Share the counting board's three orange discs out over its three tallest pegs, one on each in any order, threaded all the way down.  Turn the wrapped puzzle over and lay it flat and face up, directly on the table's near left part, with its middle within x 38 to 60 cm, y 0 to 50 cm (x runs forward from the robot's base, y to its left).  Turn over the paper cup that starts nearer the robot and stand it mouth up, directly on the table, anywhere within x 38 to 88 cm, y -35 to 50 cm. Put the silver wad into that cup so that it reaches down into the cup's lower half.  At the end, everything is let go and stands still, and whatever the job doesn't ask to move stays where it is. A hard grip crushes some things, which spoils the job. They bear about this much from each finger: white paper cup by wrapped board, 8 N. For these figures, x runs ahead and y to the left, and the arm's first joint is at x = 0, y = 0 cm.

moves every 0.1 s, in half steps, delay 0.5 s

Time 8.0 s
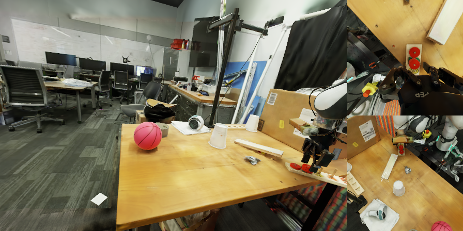C517 R647576373500600500534500594058e634442278

R500498500499500498460
R500498500500500500460
R498498501500500500460
R498498501500500500462
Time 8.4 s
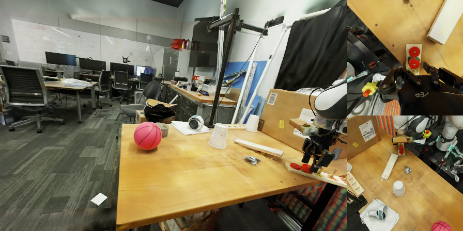C517 R648576373500600500534500594058e634442278

R498498501500500500465
R498498501500500500465
R498498501500500500465
hold
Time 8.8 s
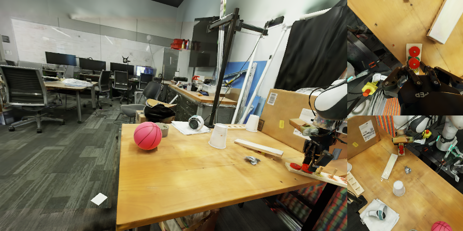C517 R648576373501600500534499594036e634442278

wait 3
R499492496
R499484490
R499472492
R499462492
R507452489
R517444488
R530452483
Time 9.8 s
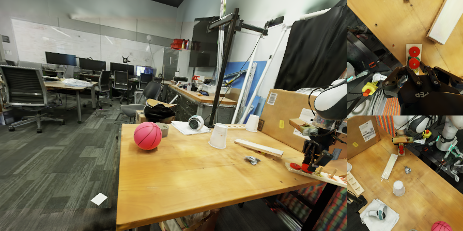C517 R648576374501600501534499594036e634442278

R537464479
R538478475497496503490
R530488477495496504490
R525500479495496504490
